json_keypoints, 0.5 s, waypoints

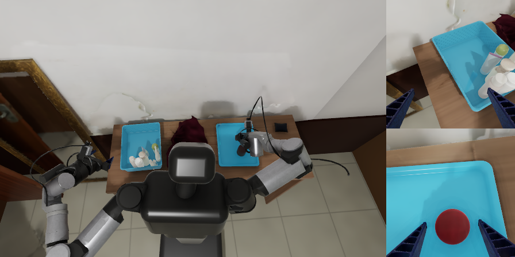R 462 -346 18, 64 0 -77, 1 -100 0, 72. L 239 428 218, 77 -28 -58, -34 -94 1, 103. Camera -195 -33 1263, 49 1 -87, 1 -100 0
{"right": {"points": [385.2, -346.9, 110.6, 461.5, -300.2, 18.2, 462.2, -392.6, 18.3]}, "left": {"points": [146.8, 461.5, 287.5, 218.1, 369.5, 219.3, 259.6, 485.7, 217.5]}}

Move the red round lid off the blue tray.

{"right": {"points": [384.8, -346.3, 109.4, 461.9, -320.7, 17.4, 462.2, -372.2, 17.8]}}
